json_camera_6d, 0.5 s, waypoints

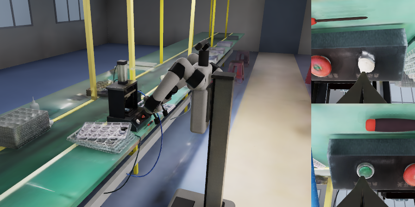R -43 62 2130, -62 60 50, -39 32 -86, 0. L -102 106 1990, -61 58 54, -44 31 -84, 0. Camera 867, 0 -94 -34
{"right": {"position": [-0.043, 0.062, 2.130], "rotation": [0.679, 0.733, -0.028, -0.385, 0.323, -0.864], "gripper": 0.000}, "left": {"position": [-0.102, 0.106, 1.990], "rotation": [0.653, 0.755, -0.066, -0.442, 0.309, -0.842], "gripper": 0.000}}

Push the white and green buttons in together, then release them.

{"right": {"position": [-0.062, 0.070, 2.136], "rotation": [0.673, 0.740, -0.017, -0.373, 0.320, -0.871], "gripper": 0.000}, "left": {"position": [-0.115, 0.116, 1.999], "rotation": [0.650, 0.757, -0.065, -0.449, 0.313, -0.837], "gripper": 0.000}}
